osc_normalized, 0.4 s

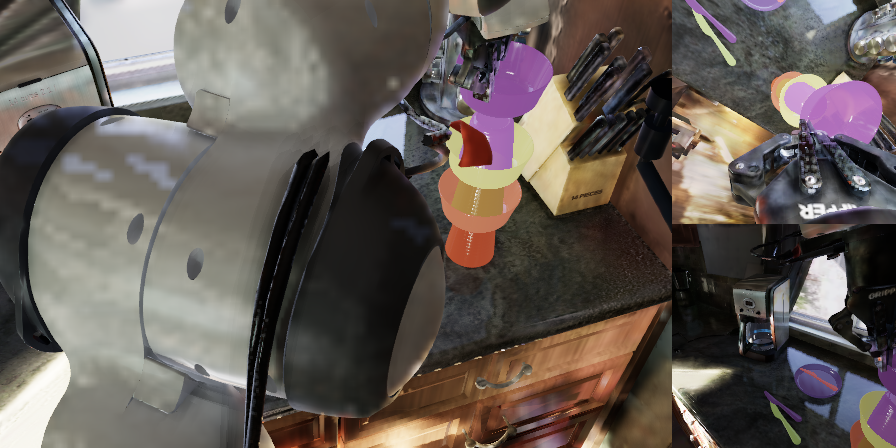R 444 -388 339, 17 -20 -96, 62 -74 26, 2. Camera -201 -12 860, 67 -20 -72, -29 -96 0

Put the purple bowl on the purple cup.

[-0.005, 0.008, -0.074, 0.000, 0.000, 0.000, 1.00]
